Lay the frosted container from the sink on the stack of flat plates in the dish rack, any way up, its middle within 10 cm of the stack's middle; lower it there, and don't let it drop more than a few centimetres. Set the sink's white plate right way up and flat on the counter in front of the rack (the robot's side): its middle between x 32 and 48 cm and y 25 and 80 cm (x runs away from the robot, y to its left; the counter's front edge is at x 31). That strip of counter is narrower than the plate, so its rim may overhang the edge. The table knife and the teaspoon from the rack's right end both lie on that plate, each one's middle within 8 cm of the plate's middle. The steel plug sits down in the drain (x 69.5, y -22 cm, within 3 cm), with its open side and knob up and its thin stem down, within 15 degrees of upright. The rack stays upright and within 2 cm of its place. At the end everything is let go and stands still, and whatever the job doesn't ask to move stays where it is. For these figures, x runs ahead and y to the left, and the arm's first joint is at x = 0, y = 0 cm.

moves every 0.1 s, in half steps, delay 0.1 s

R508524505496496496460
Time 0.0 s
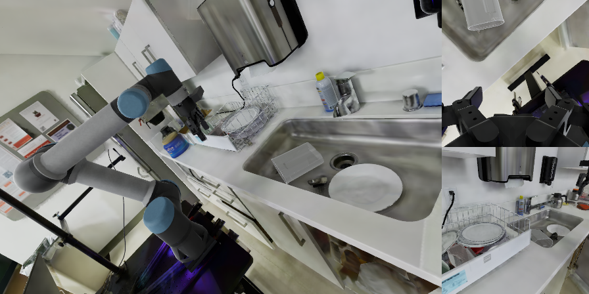C525 R439575439499600500493499400085

R515546511493494491460
R528588520486488483460
R534610525482486479463
R541632531478484478478
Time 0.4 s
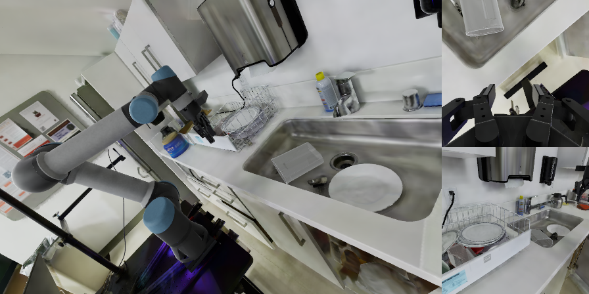C525 R443584442507600495498495400046

R541634531478484476490
R541640531478482476500
R541640531478482476500
R541640531478482476500
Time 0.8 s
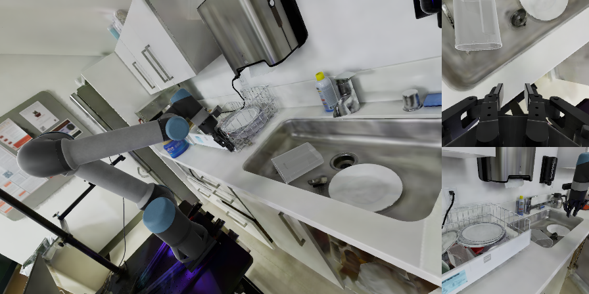C525 R451608448523596483507481402030

R541638531478484476500
R541638529476482476500
R541638529476482476500
R536632527478482478500
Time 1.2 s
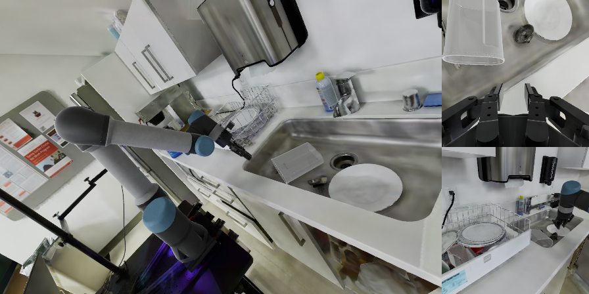C525 R459632454541588474513466407030

R534624525480484478500
R524594518484488483500
R517570513487492489500
R506532505494496497500
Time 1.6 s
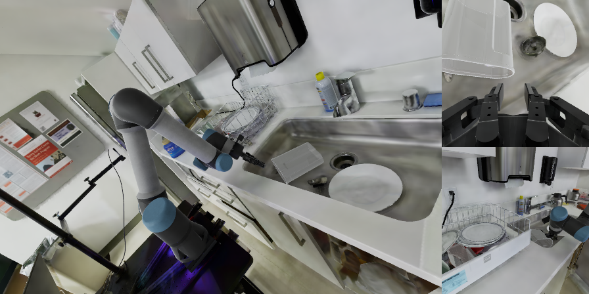C525 R466652458554578469515454412030

R502516502
hold
R498502498
hold
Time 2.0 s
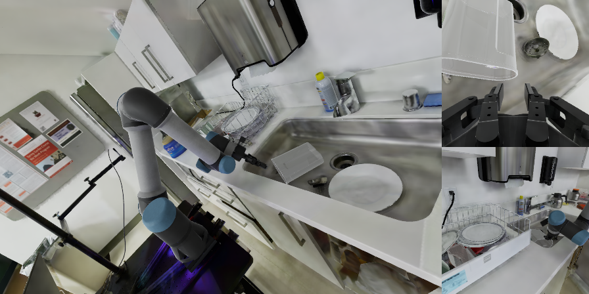C525 R466655459556577468516452414030

R498502498
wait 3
R509516491
R523532484
R538554475
R546564472
R544560474
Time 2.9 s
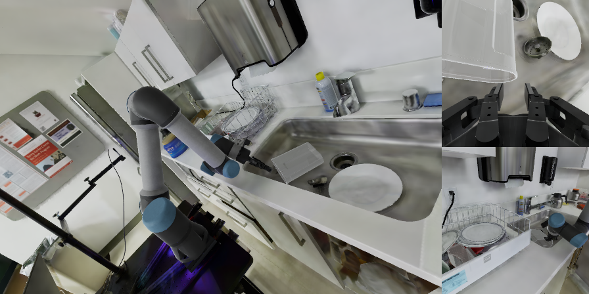C525 R471661456555577468516452414030

R540548480
R535536485
R533534487
R529530487
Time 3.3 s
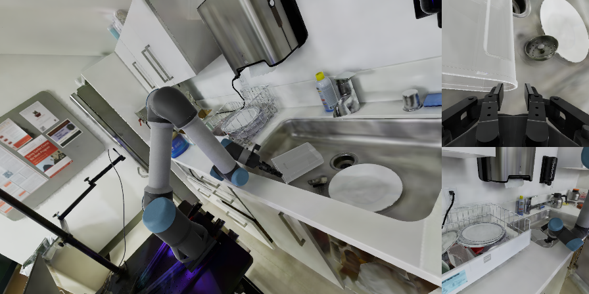C525 R477670452555577468516452414030

R527528490
R518518494
R510508499
R504500502502500498470
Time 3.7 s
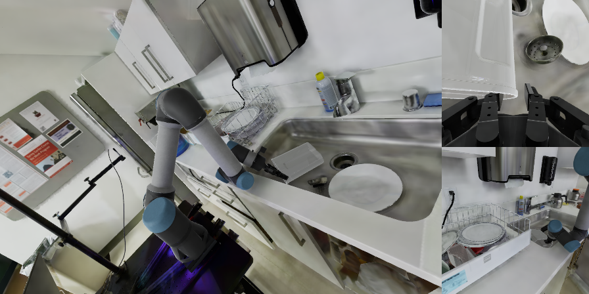C525 R481674450555577468516452414030

R502498502502500498470
R502500502500500498472
R500500500500500500488
R502500500500500500491
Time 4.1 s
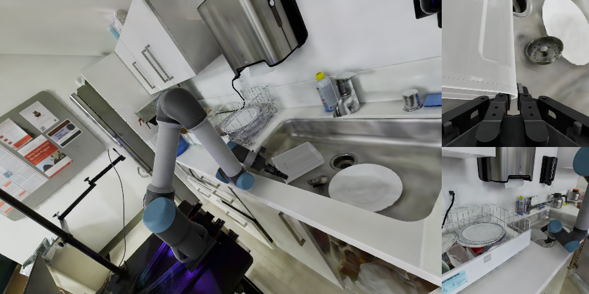C525 R481674450556577468516452414009

R500498500500500500491
R500474500500500500491
R500450500
R500418502
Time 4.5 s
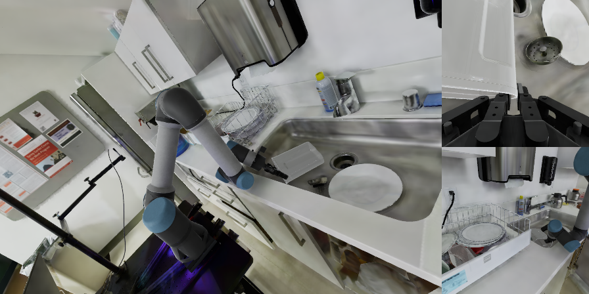C525 R481672450556577468516452414009

R498406502
R492382505
R488368505
R483354510
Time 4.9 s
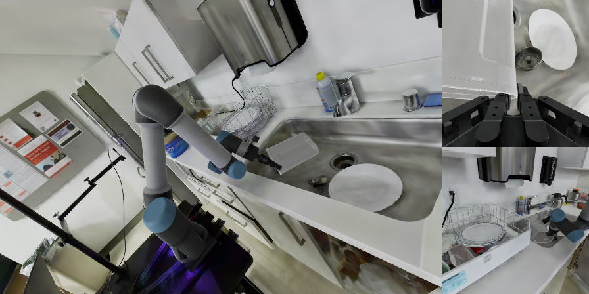C525 R481654451555577468516452414009

R481354510
R473356512500498500491
R471356515500496498491
R467356517500494498491
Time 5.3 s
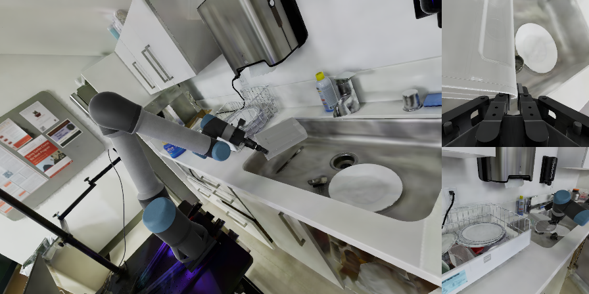C525 R477629452555577468517452414009

R466356519502494498491
R464358519502494500491
R464358521502494500491
R468364519500494498491
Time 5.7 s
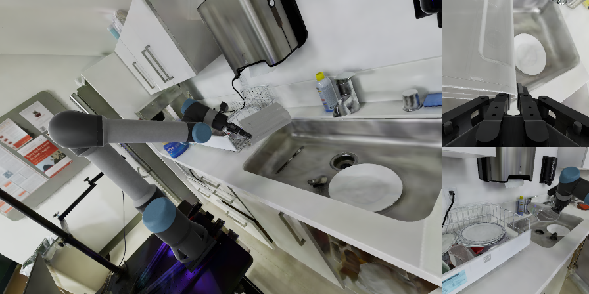C525 R470604455557577471520452415009

R469372517500494498491
R475402512
R481428510
R493466507
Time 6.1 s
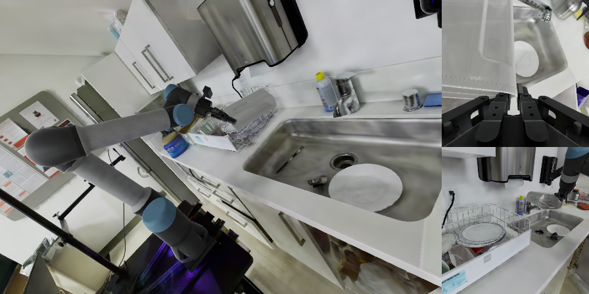C525 R465584458558577472523452415009

R498482504
R500496502
R500496500
R500496500
R502496500
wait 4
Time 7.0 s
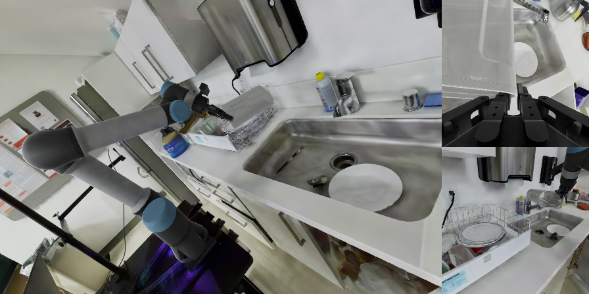C525 R464581459558577472523452415009

R486498521502498500491
R472498543
R447500579
R434502598
R420502617
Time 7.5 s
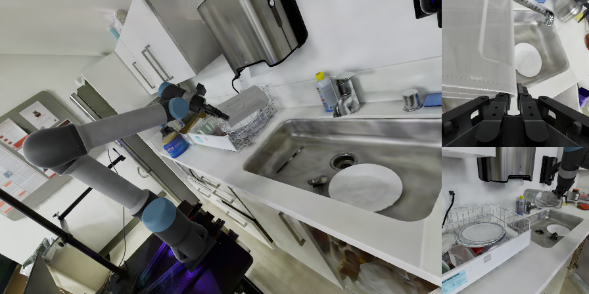C525 R458580468558577474523453415009

R418502620
R416502622
R416504620
R416504620
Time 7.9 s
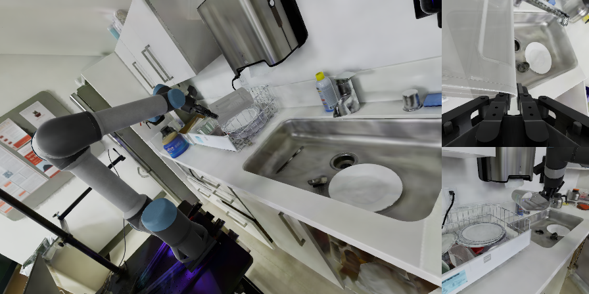C525 R444580489558577474523453415009

R416504622
R418506624
R420508623
R438522622
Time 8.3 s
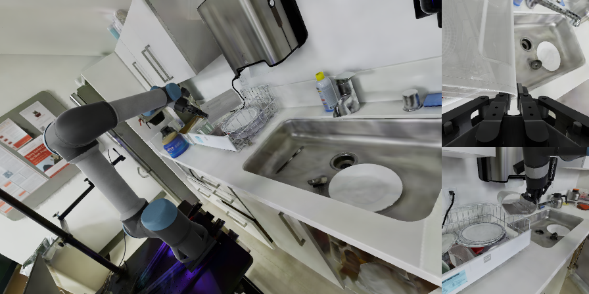C525 R429580511558577474523453415009

R454532620
R490554611
R513562603
R544578587
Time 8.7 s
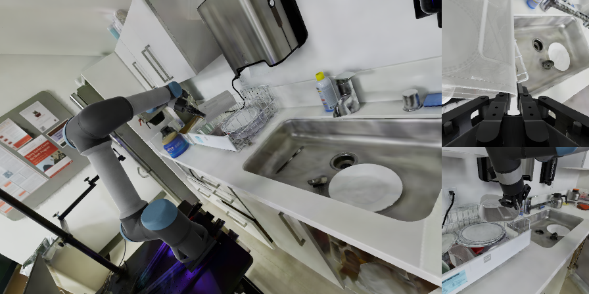C525 R423586532559577474523453415009

R555580580
R560582563
R553576556
R539566537
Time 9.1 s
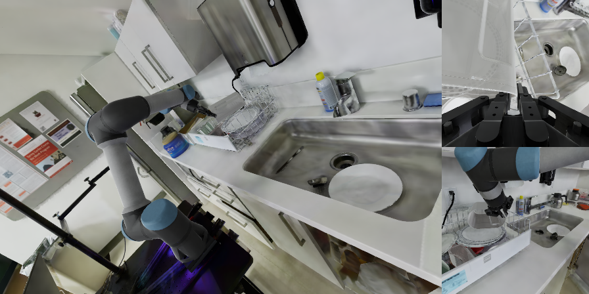C525 R432599546558577474523453415009

R526558526
R515554513
R513556511
R511554507
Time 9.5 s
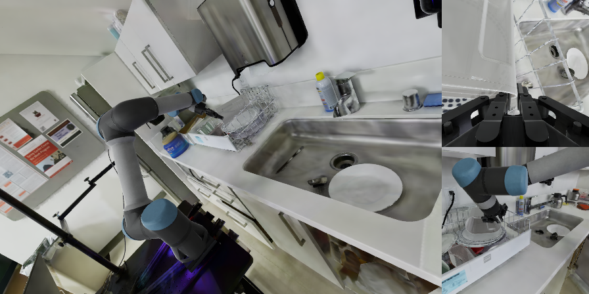C525 R436609550558577474523453415009

R508552505
R504534500
R502520498
R502510496
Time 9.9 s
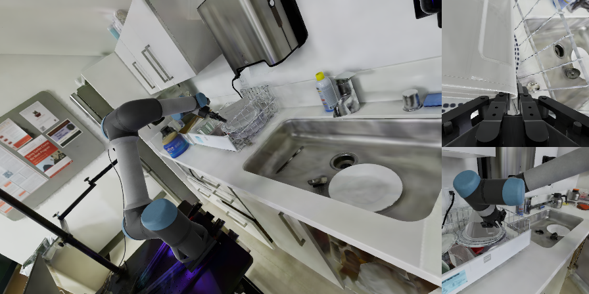C525 R438615552558577474523453415009

R502508496
R500508496
R500506498
R500504498
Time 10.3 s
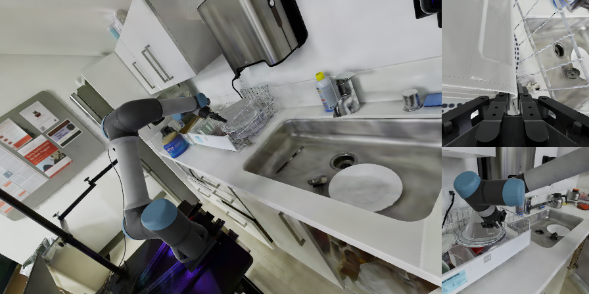C525 R438616551558577474523453415009

hold
hold
hold
R500500500500498500521
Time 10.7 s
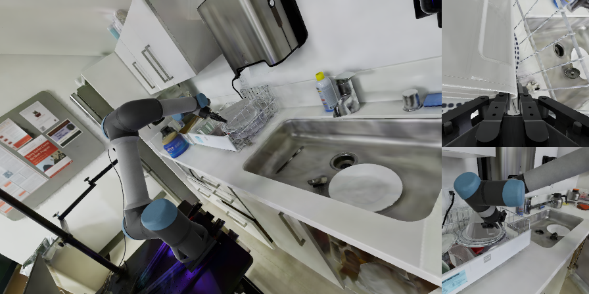C525 R438616551558577473523453415009

R500500500500498500521
R500500500500500500521
R500496500500500500510
hold
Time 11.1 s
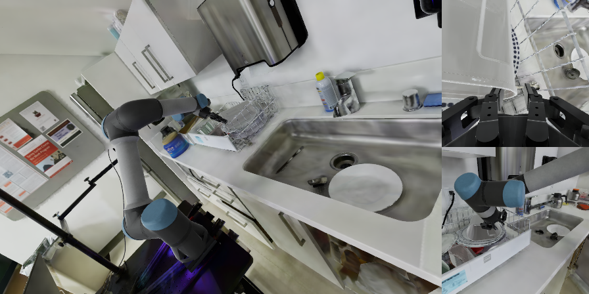C525 R438616551558577473524453415030

hold
hold
hold
R482482506
R465466511500502500500
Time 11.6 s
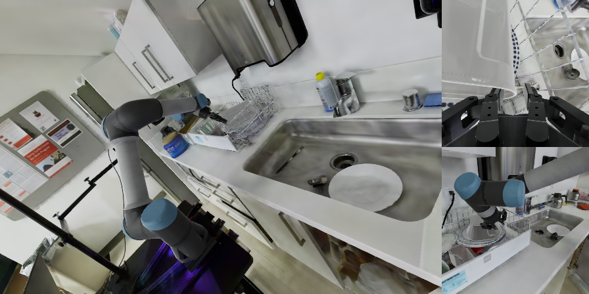C525 R438616551558577474524452415030

R452442506
R454430498
R460412475
R465406463
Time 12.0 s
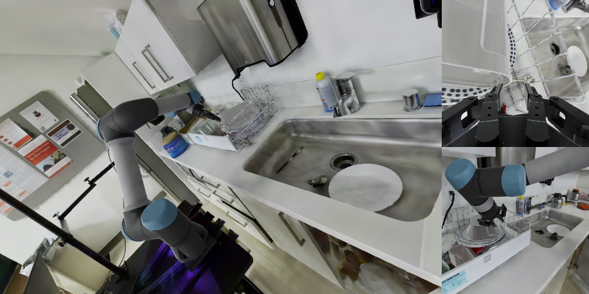C525 R430606551558577473523452415030

R487418443500502500500
R504436435498502502500
R538464410494502505500
R557480395491502507500
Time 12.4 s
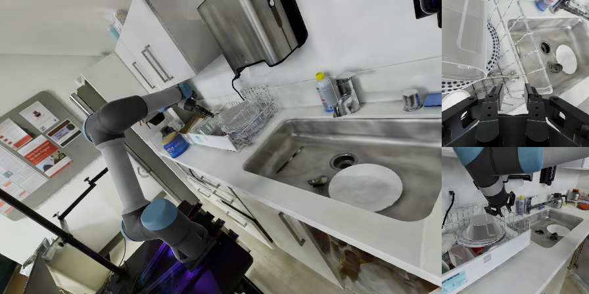C525 R429593541558577472523452415030

R578496379491504509500
R582500378491504509500
R586506378491504509500
R586508378489504509500
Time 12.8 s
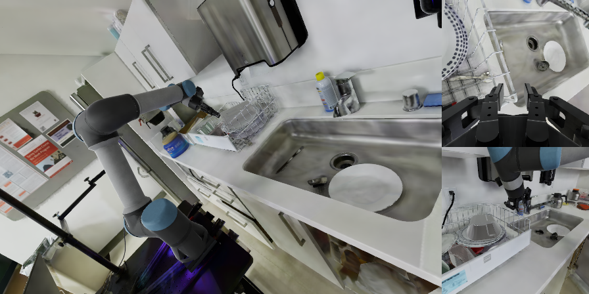C525 R442592520553578466524448418030

R586514380489504509500
R586520382489504511500
R586530386489504511500
R589538388487504513500
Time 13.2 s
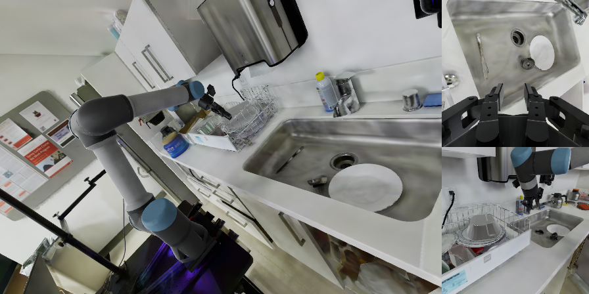C525 R458594499548578459525444421030

R589550390485504513500
R587556394483506514500
R586568400483506514500
R586576406483506514500
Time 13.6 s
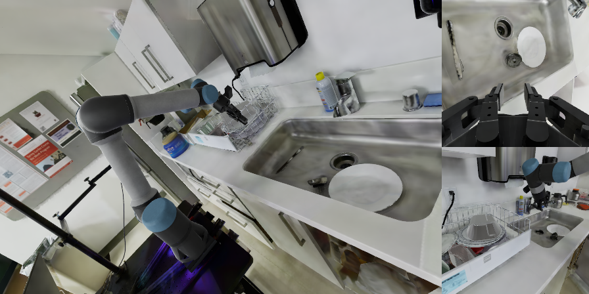C525 R474603480540577451527439425030

R583588411483506516500
R581594413483506516500
R573604419485506513500
R570610424487504511500
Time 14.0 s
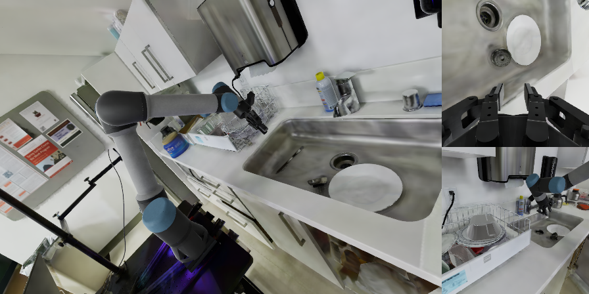C525 R489618464531575442529434431030

R558622433489504509500
R553630437491502507500
R541638446494502505500
R536642453
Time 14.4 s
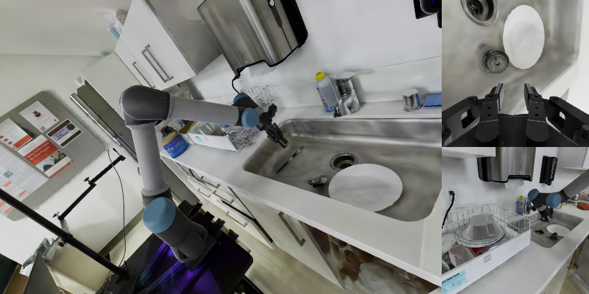C525 R500639452527573437531431434030

R529638459
R525632464
R517600470
R512574479
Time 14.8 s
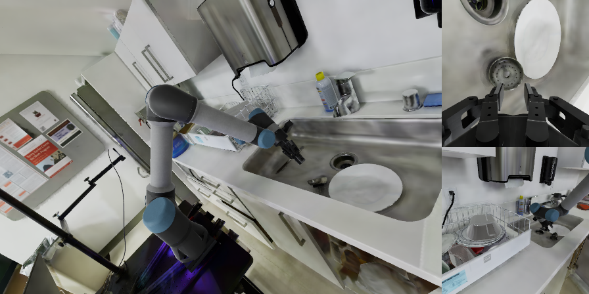C525 R505662445526573436531431434030

R505536490
R502518496
R500504498
R500504498
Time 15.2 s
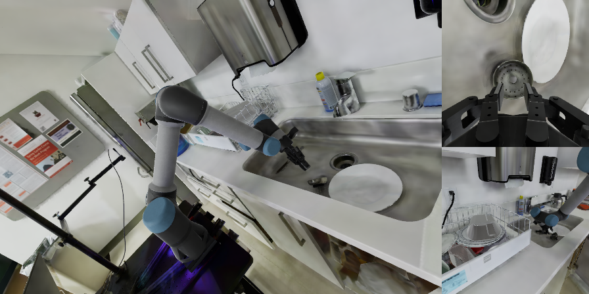C525 R506668443526573436531431434030

hold
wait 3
R503516488
R508532473500498502500
R509544461
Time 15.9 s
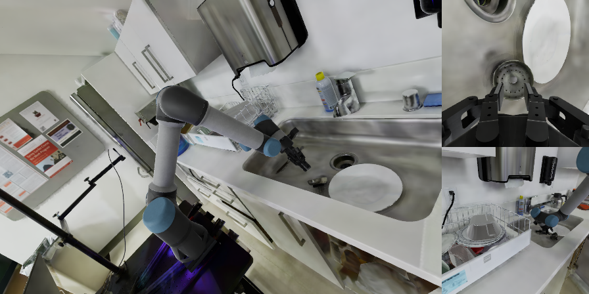C525 R507670442526573436531431434030

R509546461498496502500
R507540467
R508536471
R506528475
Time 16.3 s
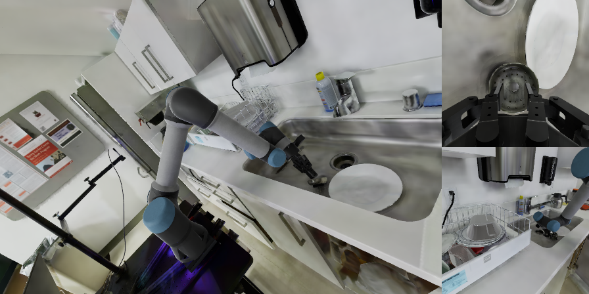C525 R509677436527572436533431436030

R506528475
R503518484
R499510492
R498502498500500500470
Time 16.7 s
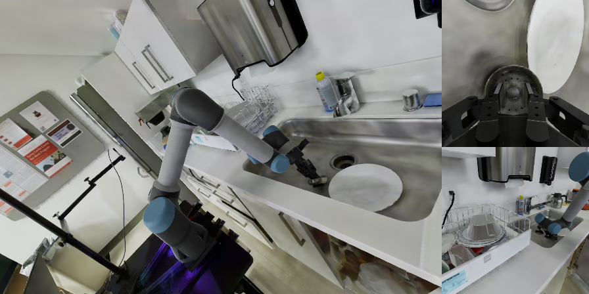C525 R510681432526572436533431436030

R498500500500500500470
R498500500500500502473
R498500500500500502486
R498500500500500500485
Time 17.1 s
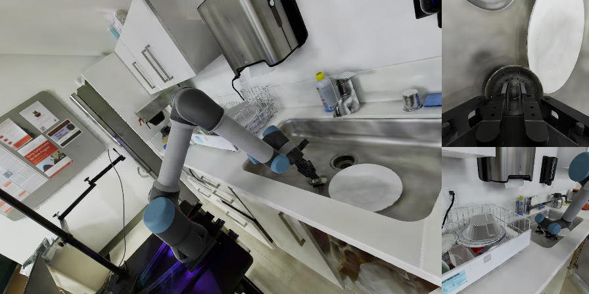C525 R510681432526572436533431436015

R498500500500500500485
hold
R500478500
R500456500502502498490
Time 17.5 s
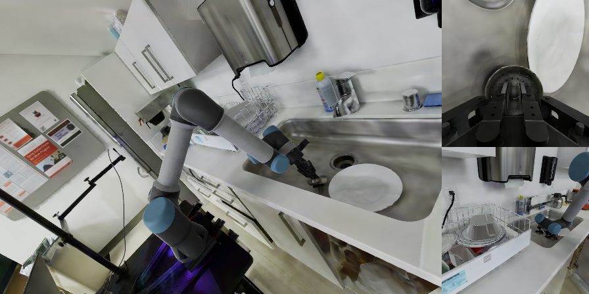C525 R510681432526572436534431436015

R506448505508504495490
R515456509513508491490
R532476519525516484490
R544486526534522479490
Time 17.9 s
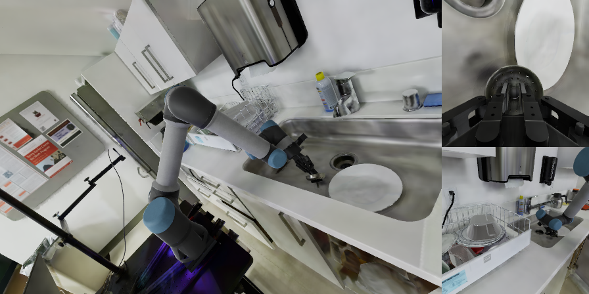C525 R511674433526575439529434431015

R559496535546528472490
R566494538550530470490
R568494540551532465490
R570492540551532465490
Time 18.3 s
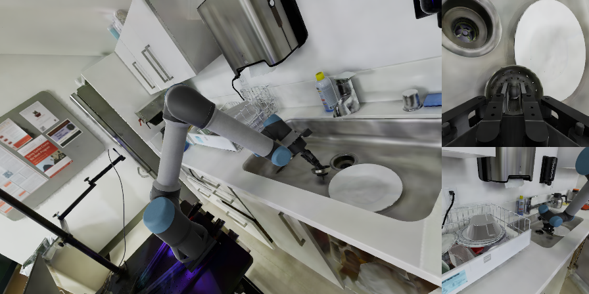C525 R521674439530585456507452412015

R568494538551532467490
R570496538551532467490
R561500535544528472490
R557504533538524477490
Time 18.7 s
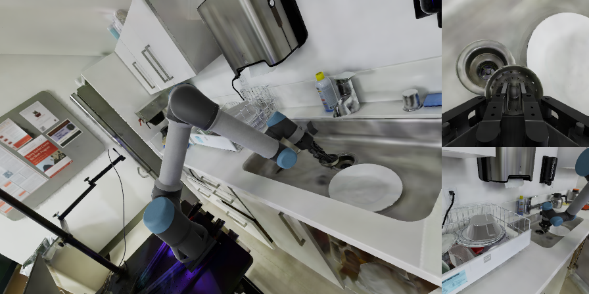C525 R532673446541588477482483403015

R551516530525516486490
R551526528515510491490
R544530524506504495490
R538530521
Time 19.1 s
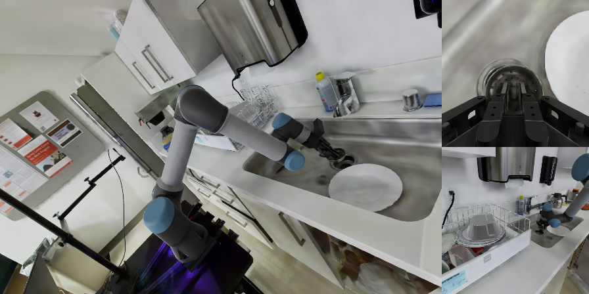C525 R541676451547587485471499404015

R523518514
R511510507
hold
hold
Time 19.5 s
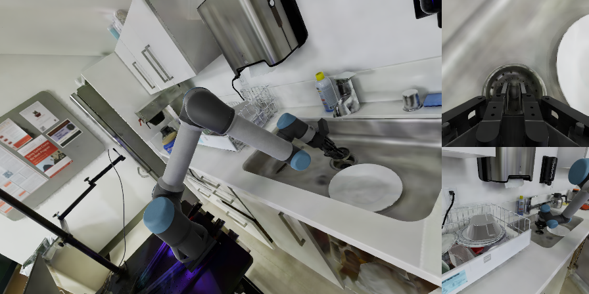C525 R545679453548587486471500404015

hold
R500520502
R502540502
R502550502
R502544502
R502538502
